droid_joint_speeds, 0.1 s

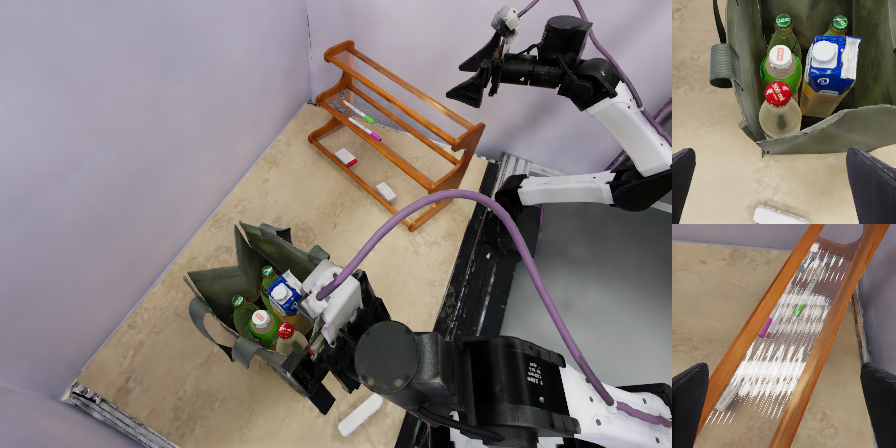R joints -13 40 68 -37 -11 -8, 244 -328 398, 99 -2 -17, 0 -99 11, 90. L joints 19 60 90 -60 25 13, 262 321 392, 87 -15 -47, -17 -99 0, 90. Camera 177 438 874, 25 -50 -83, -90 -44 0

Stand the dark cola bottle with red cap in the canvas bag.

[0.00, 0.00, 0.00, 0.00, 0.00, 0.00, 0.00, 0.01, -0.01, 0.00, 0.00, 0.01, 0.00, 0.01]
